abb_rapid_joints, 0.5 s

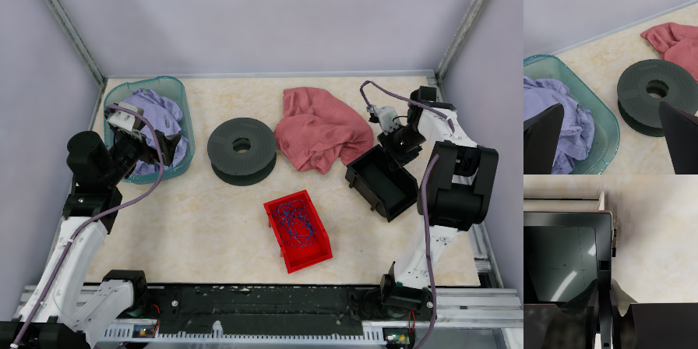R joints -10 108 79 -51 -14 -45, 363 -356 59, 22 20 -95, 58 -81 -4, 9. L joints -1 50 39 5 24 6, 333 230 281, 90 -42 -9, -43 -90 -6, 88. Camera -166 -35 942, 49 4 -87, 1 -100 -4
T_ROB_R: MoveAbsJ [-10.4,107.5,78.6,-50.9,-13.6,-45.1], vmax, fine, tool0;
T_ROB_R: g_MoveTo 8.6;
T_ROB_L: MoveAbsJ [-1.2,50.2,39.4,5.1,23.7,5.5], vmax, fine, tool0;
T_ROB_L: g_MoveTo 87.8;

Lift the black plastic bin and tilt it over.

T_ROB_R: MoveAbsJ [-10.3,105.7,88.4,-62.4,-13.8,-45.0], vmax, fine, tool0;
T_ROB_R: g_MoveTo 0.0;
T_ROB_L: MoveAbsJ [-3.4,45.9,38.1,2.7,21.7,-2.2], vmax, fine, tool0;
T_ROB_L: g_MoveTo 67.7;
